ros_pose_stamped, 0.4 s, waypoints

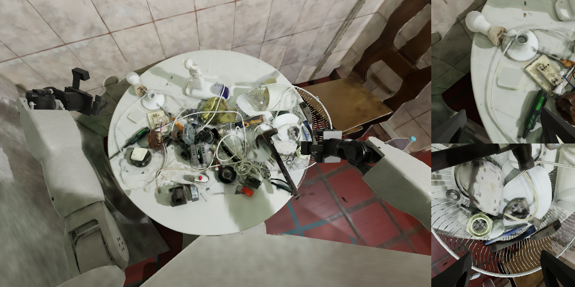R 425 -306 193, 44 16 -89, 90 0 44, 65. L 585 481 242, 56 -24 -80, -39 -92 0, 72. Base. Head 0 69. Camera 160 58 914, 35 -1 -94, -1 -100 0
right_pose: {position: {x: 0.4249, y: -0.3065, z: 0.1928}, orientation: {x: 0.672, y: 0.700, z: 0.216, w: 0.104}}
right_gripper: {position: 0.0654}
left_pose: {position: {x: 0.5852, y: 0.4805, z: 0.2421}, orientation: {x: 0.929, y: -0.186, z: 0.312, w: 0.065}}
left_gripper: {position: 0.0717}
base: {forward: 0.0000, left: 0.0000, turn_left: 0.000}
head: {pan: 0.000, tilt: 1.206}

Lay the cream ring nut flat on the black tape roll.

right_pose: {position: {x: 0.4184, y: -0.3128, z: 0.1696}, orientation: {x: 0.606, y: 0.775, z: 0.144, w: 0.108}}
right_gripper: {position: 0.0673}
left_pose: {position: {x: 0.5865, y: 0.4873, z: 0.2458}, orientation: {x: 0.929, y: -0.186, z: 0.312, w: 0.065}}
left_gripper: {position: 0.0724}
base: {forward: -0.0004, left: 0.0005, turn_left: 0.001}
